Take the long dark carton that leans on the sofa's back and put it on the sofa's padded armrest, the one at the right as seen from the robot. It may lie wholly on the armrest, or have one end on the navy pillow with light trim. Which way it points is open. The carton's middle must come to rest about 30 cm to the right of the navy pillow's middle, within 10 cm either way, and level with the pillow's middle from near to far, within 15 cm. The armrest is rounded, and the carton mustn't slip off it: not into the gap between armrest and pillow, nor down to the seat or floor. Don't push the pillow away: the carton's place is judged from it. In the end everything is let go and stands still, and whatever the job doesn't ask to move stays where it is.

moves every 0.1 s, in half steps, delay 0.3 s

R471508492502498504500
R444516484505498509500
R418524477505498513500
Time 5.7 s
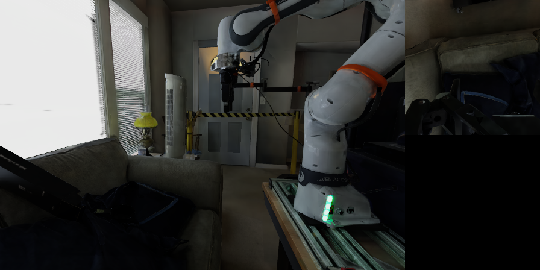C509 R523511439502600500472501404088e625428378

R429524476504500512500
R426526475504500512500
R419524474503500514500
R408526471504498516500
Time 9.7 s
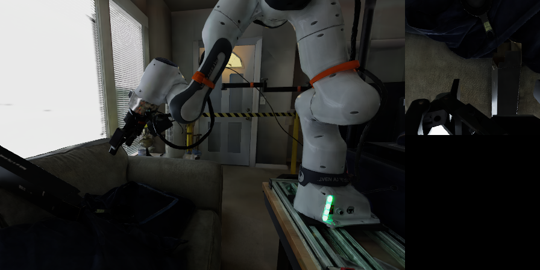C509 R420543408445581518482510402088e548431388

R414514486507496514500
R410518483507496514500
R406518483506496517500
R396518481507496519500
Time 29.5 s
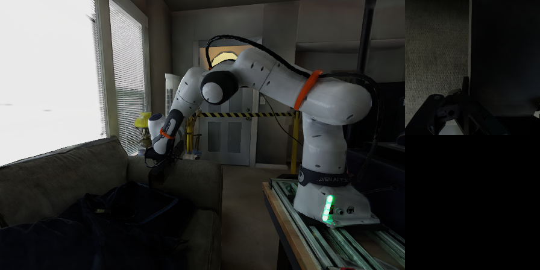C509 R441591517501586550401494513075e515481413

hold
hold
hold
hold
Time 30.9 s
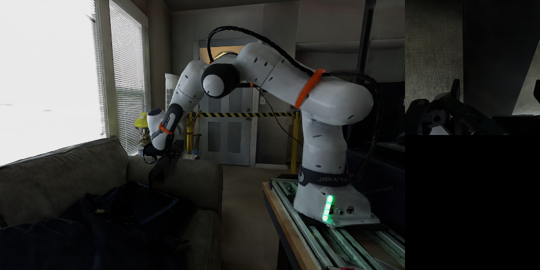C509 R439581512498586551401491512089e517472408

R527450466501504493500
R526482489501504493500
R523496502504504494500
R517498507504502494500
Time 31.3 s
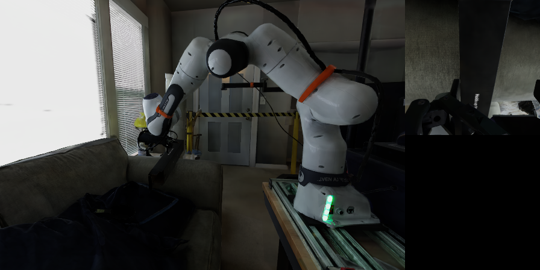C509 R438566501498587549401491511089e520461401

R511496508504502495500
R505492506505502497500
R502492504
R500494500
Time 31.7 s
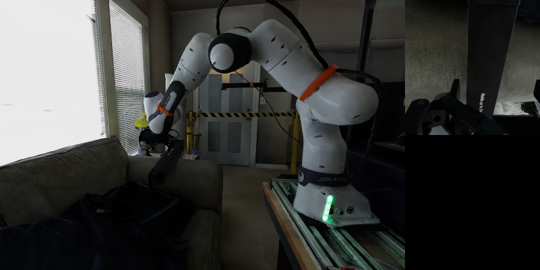C509 R441566501499587549401493512089e521459400

R499498498
hold
hold
hold
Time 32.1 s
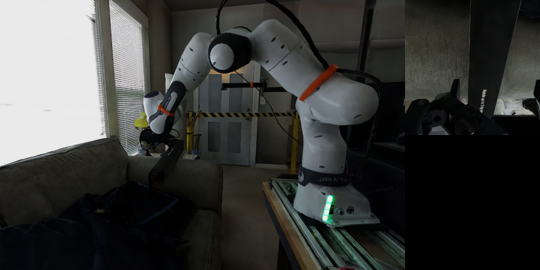C509 R441565502500586551401493512089e521459400

hold
hold
hold
hold
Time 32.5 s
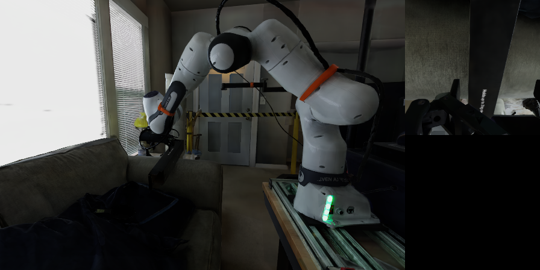C509 R441565502500586551401493513089e521459399

hold
hold
hold
hold
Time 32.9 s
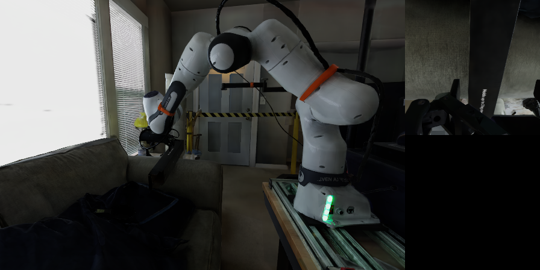C509 R441565502500586551401493513089e521459399

hold
hold
hold
hold
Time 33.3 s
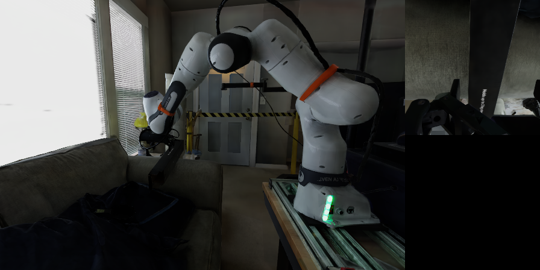C509 R441565502500586551401493513089e521459399

hold
hold
hold
hold
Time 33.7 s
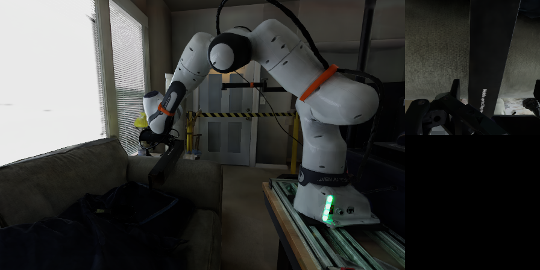C509 R441565502500586551401493513089e521459399

done
